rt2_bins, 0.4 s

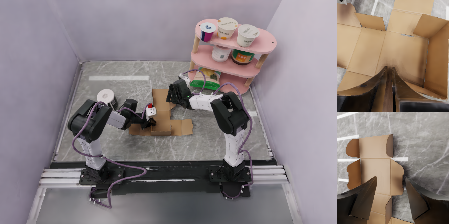R 434 -46 51, 72 23 -66, 1 -95 -32, 63. L 289 60 21, 17 -87 -46, -98 -19 -1, 12. Camera -187 17 949, 51 -3 -86, -2 -100 3

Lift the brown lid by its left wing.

0 128 130 129 127 127 128 112 128 128 128 128 128 128 217
